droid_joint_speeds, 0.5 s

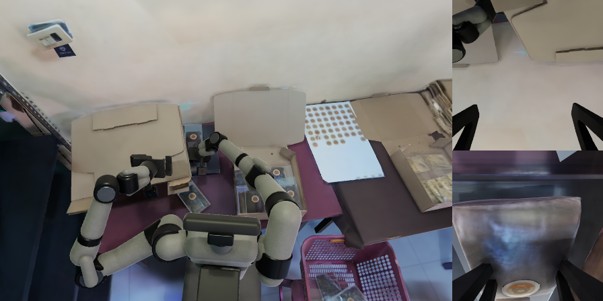R joints -44 -14 -50 -44 -87 -50 -38, 476 171 58, 10 32 -94, -22 93 29, 50. L joints 52 72 127 -141 6 -66 -67, 281 252 415, 79 -3 -61, 0 100 -4, 89. Camera -181 -17 1263, 51 3 -86, 7 -100 1

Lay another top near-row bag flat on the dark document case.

[0.01, 0.07, -0.06, -0.11, 0.10, 0.03, -0.06, 0.46, 0.00, 0.00, 0.00, 0.00, 0.00, 0.00, 0.00, 0.00]
